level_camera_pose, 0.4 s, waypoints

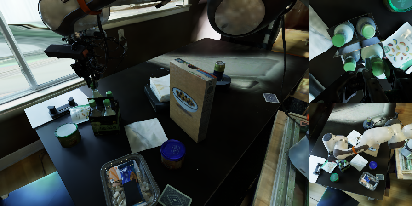R -257 331 591, 1 100 0, -96 1 29, 25. Camera 545, -2 59 81, 100 4 0
R436583398501600500404501529025

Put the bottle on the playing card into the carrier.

R435595399500600500404500527000
